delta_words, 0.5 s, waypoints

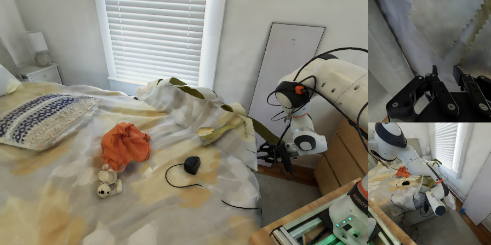R 463 785 846, -74 58 34, -41 -79 46, 36. Camera 712, 2 56 83, 100 -4 0

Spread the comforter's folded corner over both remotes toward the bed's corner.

R left 14 down 14 near 4 tipnear 1 open 1
